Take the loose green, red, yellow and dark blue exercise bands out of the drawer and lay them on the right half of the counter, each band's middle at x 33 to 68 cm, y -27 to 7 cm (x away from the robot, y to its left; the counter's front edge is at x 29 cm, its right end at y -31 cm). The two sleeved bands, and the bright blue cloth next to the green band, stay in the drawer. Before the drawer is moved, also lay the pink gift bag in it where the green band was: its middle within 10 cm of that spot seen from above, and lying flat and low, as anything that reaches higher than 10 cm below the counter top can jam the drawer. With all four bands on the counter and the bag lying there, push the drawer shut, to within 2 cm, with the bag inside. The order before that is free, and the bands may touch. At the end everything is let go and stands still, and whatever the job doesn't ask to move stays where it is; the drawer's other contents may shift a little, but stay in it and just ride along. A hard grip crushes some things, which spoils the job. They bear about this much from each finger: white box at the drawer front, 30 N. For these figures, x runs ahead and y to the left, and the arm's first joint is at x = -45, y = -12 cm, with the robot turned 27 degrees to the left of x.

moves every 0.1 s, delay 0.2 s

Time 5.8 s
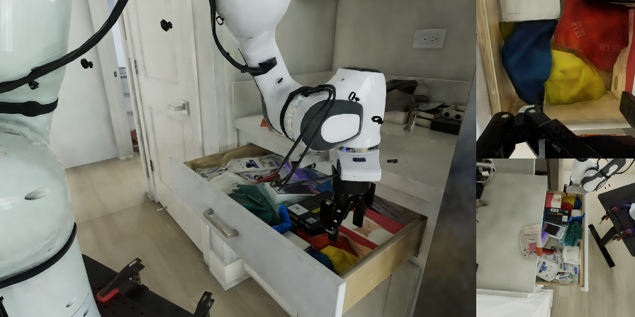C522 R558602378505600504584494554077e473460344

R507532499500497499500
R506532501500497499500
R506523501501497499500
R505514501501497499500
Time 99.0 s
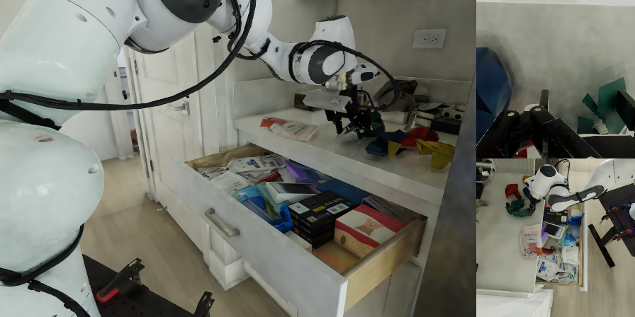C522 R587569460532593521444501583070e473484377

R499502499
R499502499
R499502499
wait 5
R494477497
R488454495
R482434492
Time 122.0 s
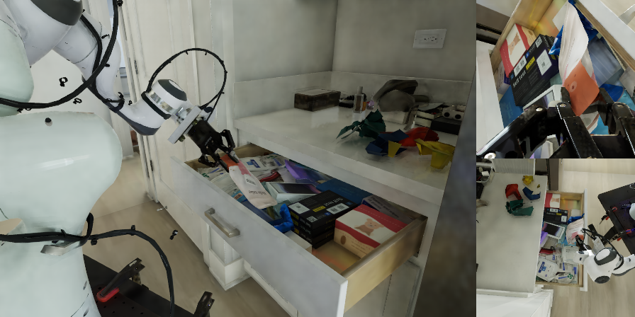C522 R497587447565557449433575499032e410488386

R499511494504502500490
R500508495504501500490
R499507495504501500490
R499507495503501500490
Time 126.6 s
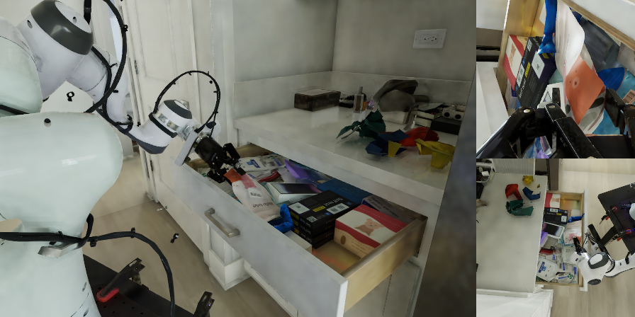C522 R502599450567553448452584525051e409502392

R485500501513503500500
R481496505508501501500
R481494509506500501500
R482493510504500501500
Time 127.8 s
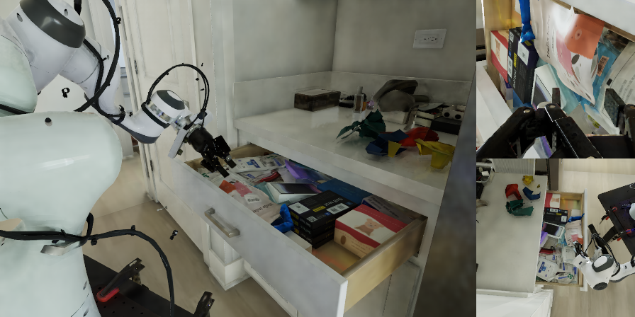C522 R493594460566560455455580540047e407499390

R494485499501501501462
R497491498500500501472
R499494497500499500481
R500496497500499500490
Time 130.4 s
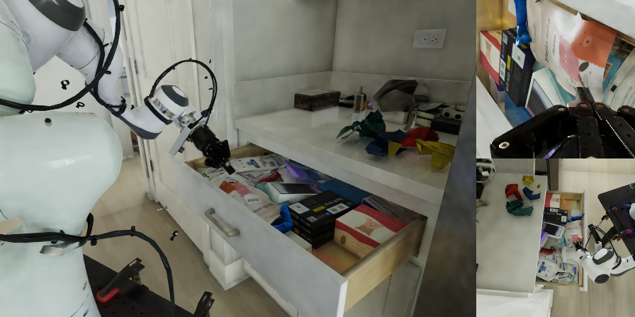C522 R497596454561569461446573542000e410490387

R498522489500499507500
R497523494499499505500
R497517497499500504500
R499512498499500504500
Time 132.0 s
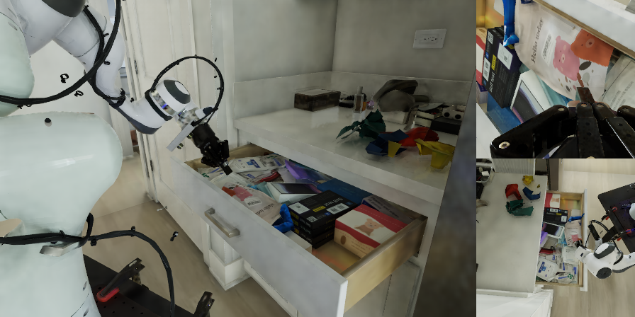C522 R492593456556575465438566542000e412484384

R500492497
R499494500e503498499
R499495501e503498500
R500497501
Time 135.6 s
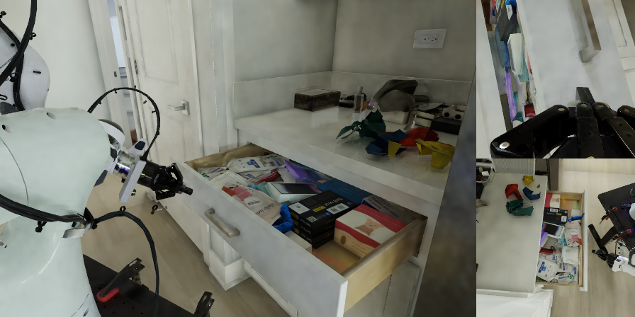C522 R465606444586550506450587496000e385484366

R516513512
R514511511
R513511510
R513510509
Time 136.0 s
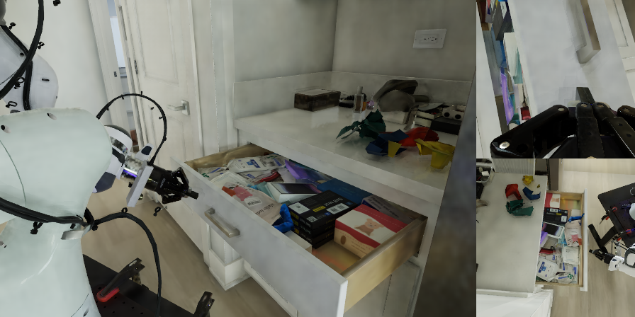C522 R468609446586550505450587496000e385488369

R513510509
R512509509
R510507508
R508505508
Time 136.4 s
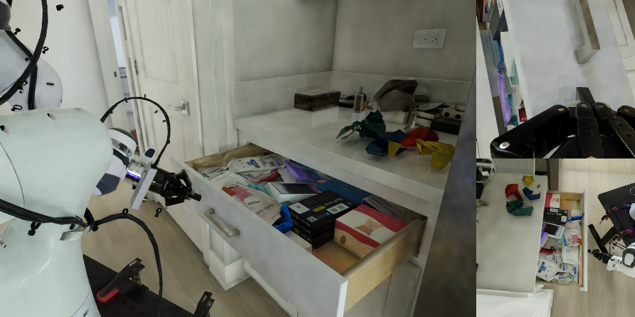C522 R470612446586550505450587496000e385490371

R507503507
R506502507
R506502506
R507502506
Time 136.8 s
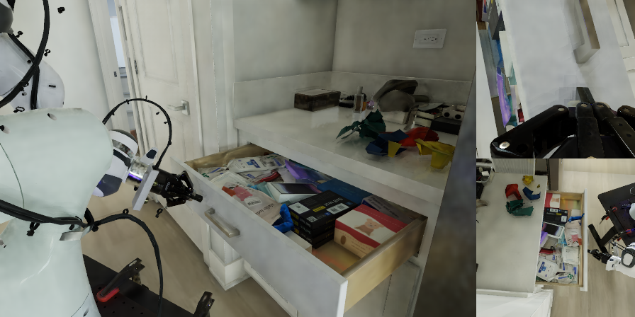C522 R470612447587550506450587496000e385491372

R507502505
R506501504
R504500503
R502499502
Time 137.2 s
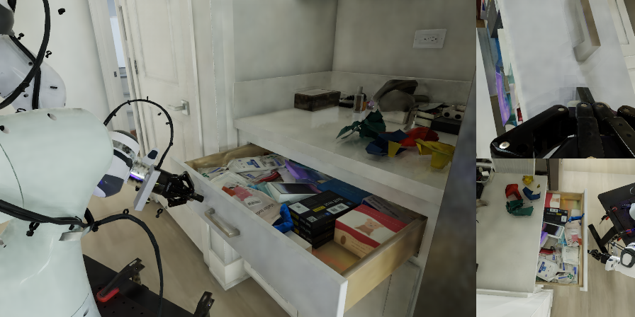C522 R472613448586550506450587496000e385492372

R501498502
R501498501
R501498501
R500498501
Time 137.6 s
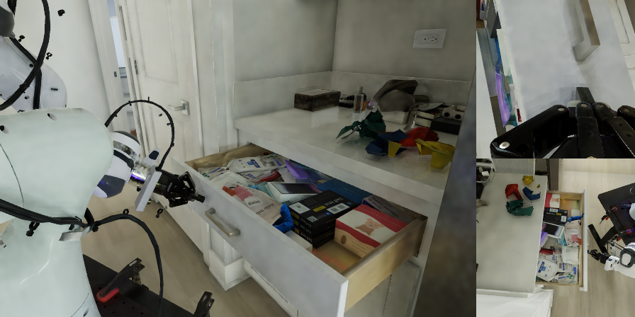C522 R472613448586550506450587497000e384493373

R500498500
R500498500
R500498500
R500498500
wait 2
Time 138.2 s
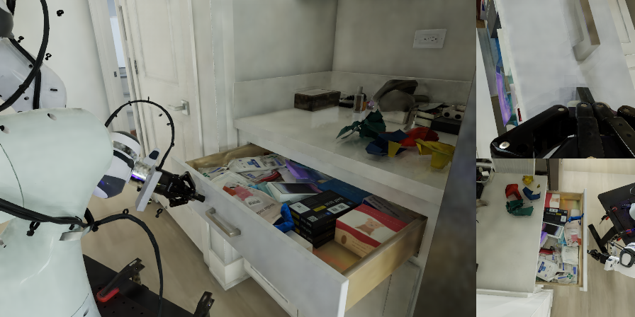C522 R472613448587550507451587497000e384493373

hold
R504499502
R507499504
R513499509
R519500512
R526501517
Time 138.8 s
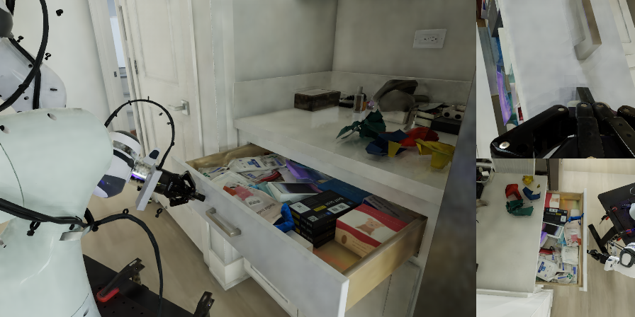C522 R472613449587549507451587496000e384493373

R532501521
R539501526
R543501529
R547501531
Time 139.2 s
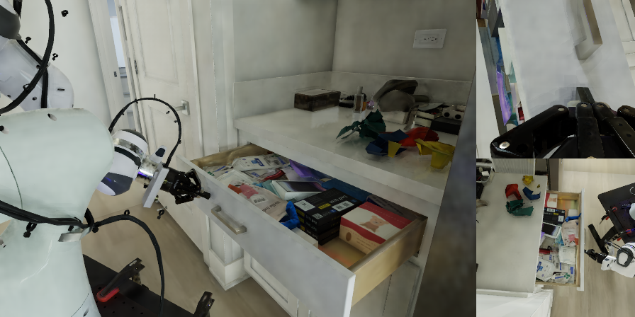C522 R478613453586550507450587496000e387495376

R549501532
R539501526
R539502526
R538503527
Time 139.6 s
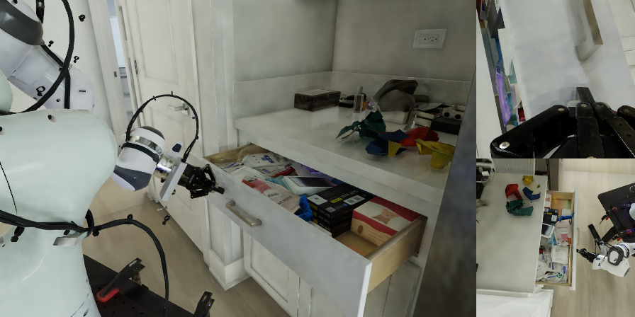C522 R490612461586550506450587497000e393499383

R529505523
R532506525
R535506527
R530507524
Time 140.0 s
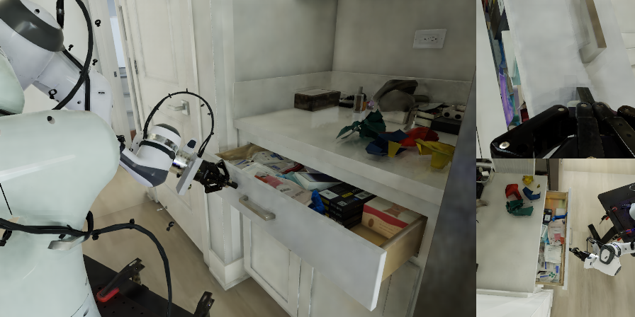C522 R500611467587549506451587497000e399502388

R532507526
R534507527
R535507528
R537508529
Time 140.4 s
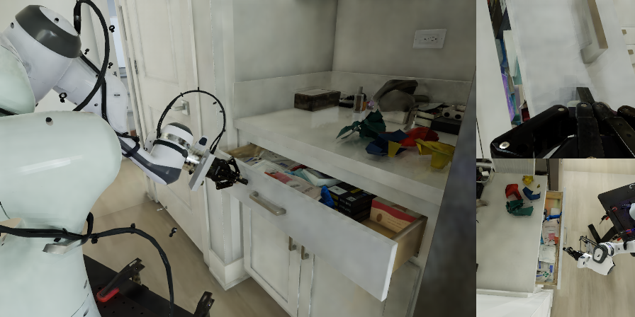C522 R509611473587549506452587496000e405506392

R538508530
R539508530
R539508530
R539508530
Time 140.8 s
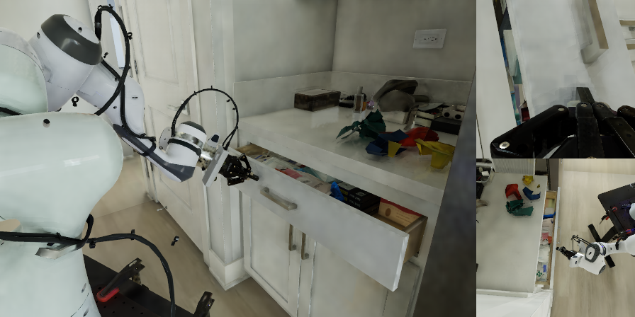C522 R521611481587549507451587496000e415510396

R537508529
R533508526
R528508522
R522508518
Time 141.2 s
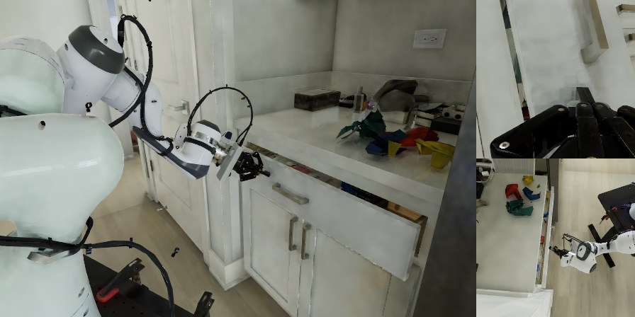C522 R530611487587549508451587495000e423514399

R517508515
R513508512
R510508510
R506508507
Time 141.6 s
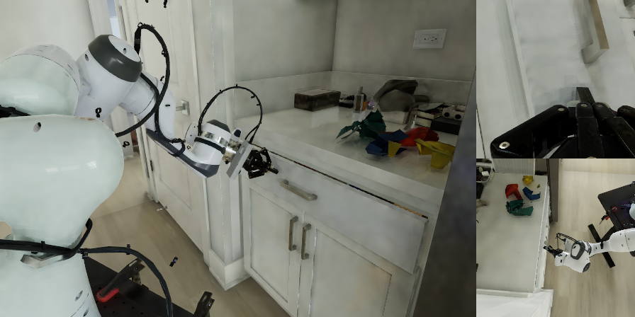C522 R536611492587548508452587495000e429518400

R505508506
R506508507
R506508507
R506509507
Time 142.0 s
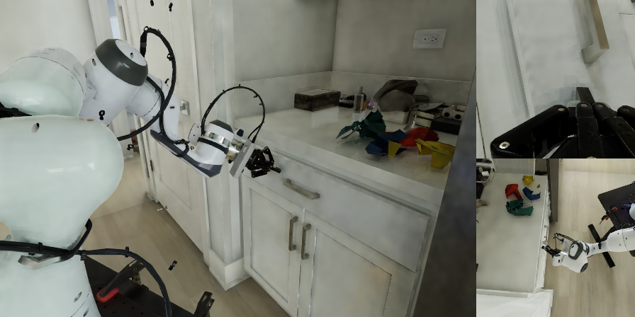C522 R538611493587548507452588495000e432520401

R506509507
R504508505
R502508504
R501508503
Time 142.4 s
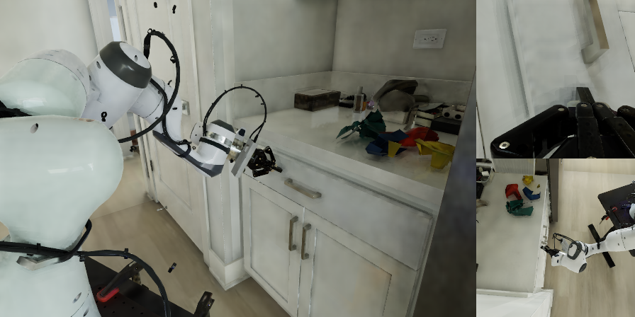C522 R540611494587548507452588495000e433520401

R500508502501502502500
R500508502501502502500
R500507501
R500505500
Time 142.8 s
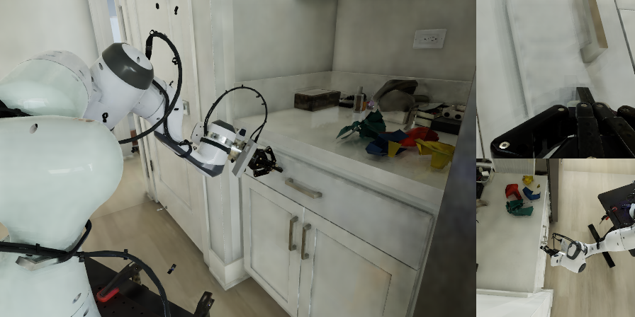C522 R540612495587549507451587496000e434521401

R501504500
R501502500
hold
hold
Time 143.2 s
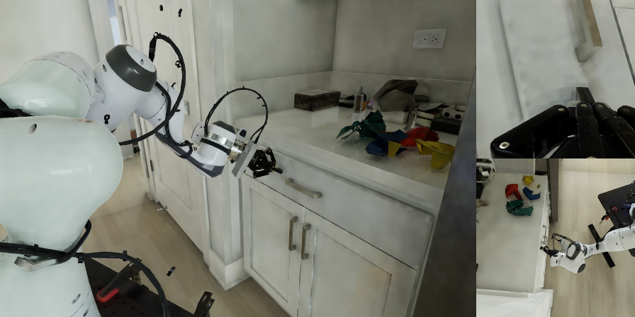C522 R540613495587549507451587497000e435522401

hold
hold
R488493494500500500540
R475486490500500500540
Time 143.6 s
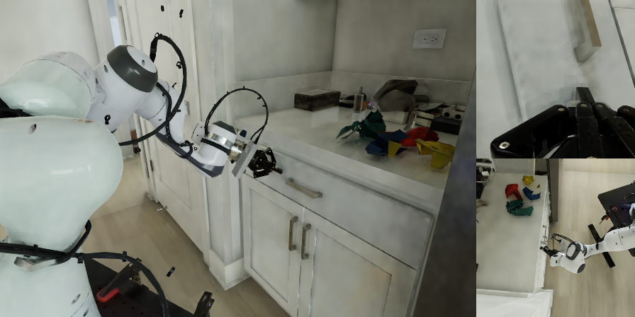C522 R540613495587550506451587497001e435521401

R466481486500500500540
R457465479500500500540
R452453472500501500538
R451442467501502501540
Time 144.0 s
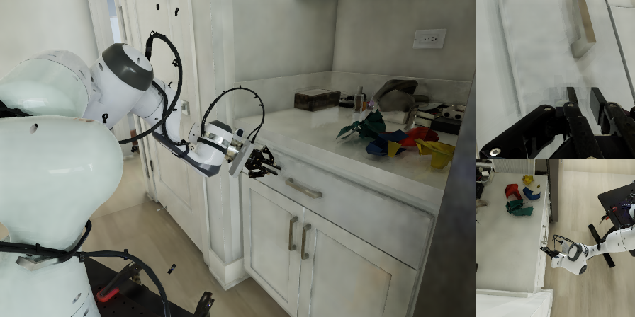C522 R535611495587549507451587495029e431518400

R452437463501502501535
R454436460500502502540
R455438458500502502532
R466458462499502503523
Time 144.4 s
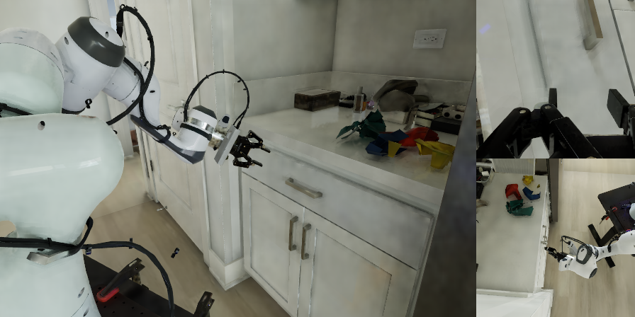C522 R523594493588547508453588496064e420506396

R477477467499501503515
R487492473499501503506
R494499477
R495500481
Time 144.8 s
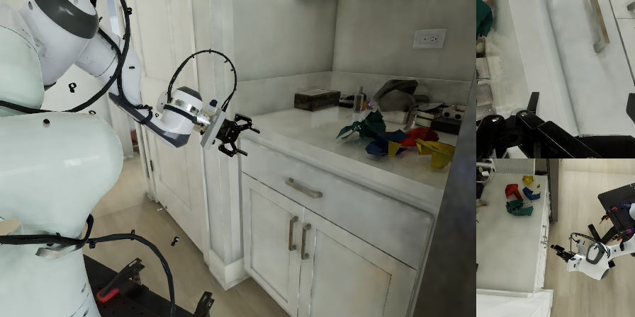C522 R516583488587549507451587497087e414495391

R494499485
R493498487
R495499489
R498501491
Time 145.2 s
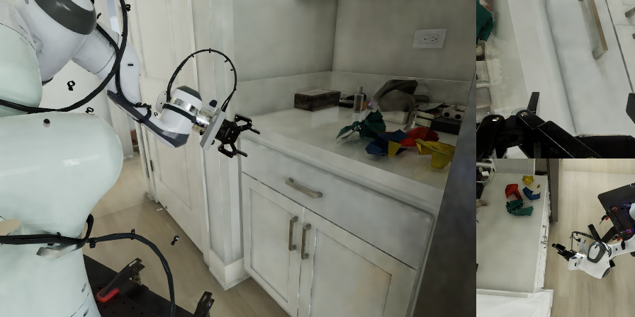C522 R515583486587549506451587496087e414492390

R501502494
R502502498
R502502501
R502501503
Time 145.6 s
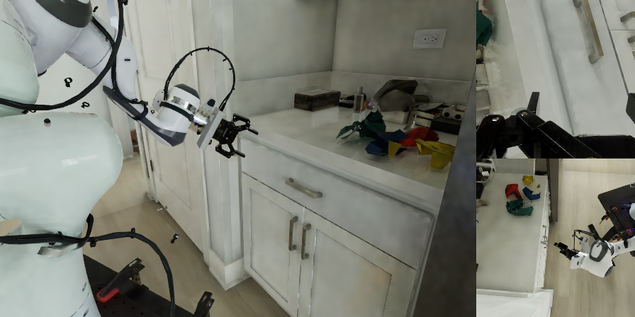C522 R514583483586550506450587497087e413490388

R501500503
R502500503
R502500503
R501500503
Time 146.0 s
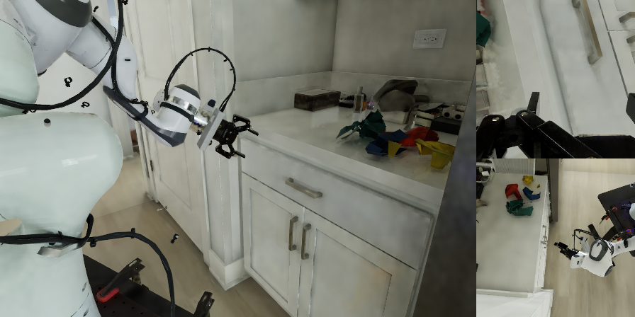C522 R514583483586550506450586497087e413490388

R501501503
R501501503
R501501503
R501501503
R501501503
R501500502
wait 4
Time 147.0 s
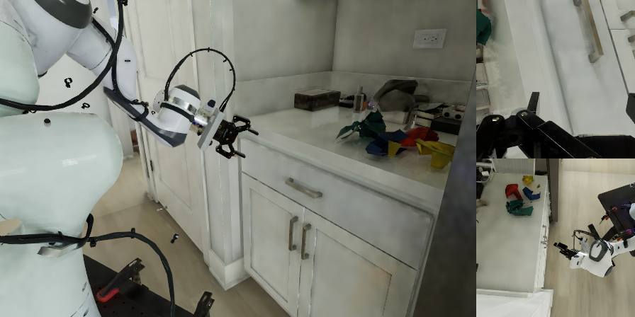C522 R514583484587550506450587497087e413490388

hold
hold
hold
hold
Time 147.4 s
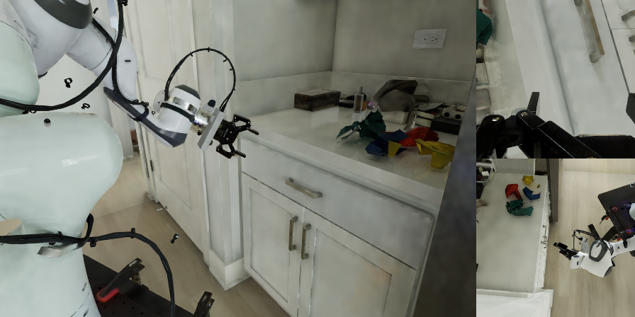C522 R514583484587550506451587497087e413491388

done
